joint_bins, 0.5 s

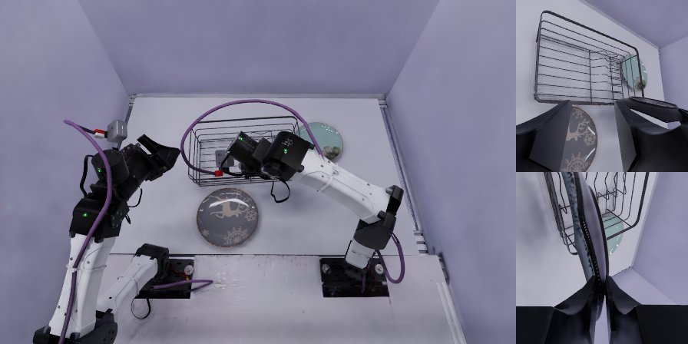R joints 63 98 113 -78 30 -40, 247 -39 301, 62 12 -78, 78 6 63, 6. L joints -12 40 62 -40 3 -40, 236 231 333, 92 -24 -32, 1 -78 62, 45. Camera -177 -7 962, 49 0 -87, 0 -100 0

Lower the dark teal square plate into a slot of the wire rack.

128 128 127 129 128 128 2 129 128 128 127 130 128 127
